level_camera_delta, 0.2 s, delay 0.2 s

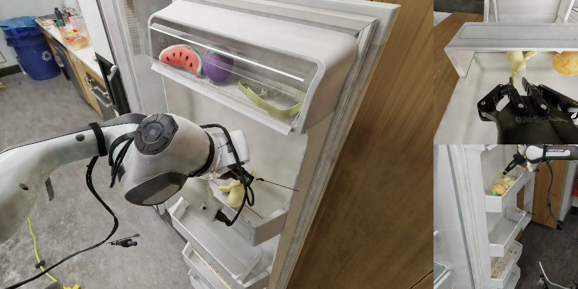R 51 491 448, 44 78 45, -71 -1 70, 30. Camera 915, -2 65 76, 100 3 0

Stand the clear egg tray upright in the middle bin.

R455467468497507501499
